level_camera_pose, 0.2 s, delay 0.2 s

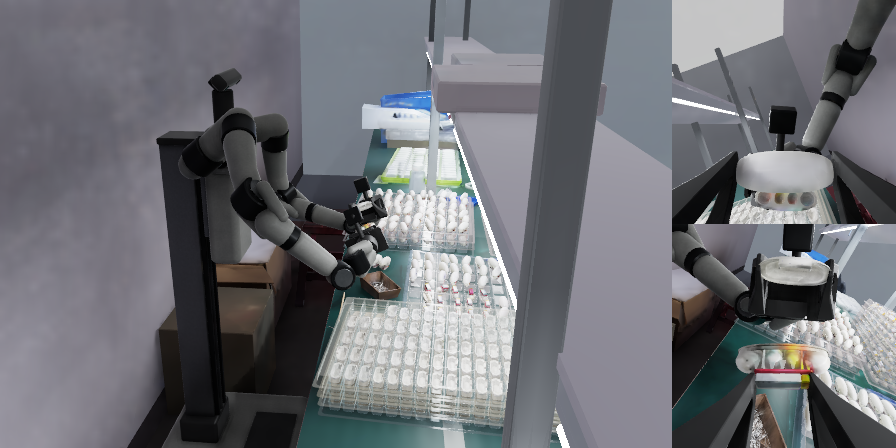R 85 627 1636, 4 4 100, 91 -42 -2, 32. L 77 577 1735, -28 -48 -83, -93 36 11, 58. Camera 859, 0 34 94, 100 0 0
R521657659504504600591458498032 L519644684472452417407536511058

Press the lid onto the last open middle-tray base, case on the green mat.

R521655661505497600593463494026 L519645680474452416407535509053
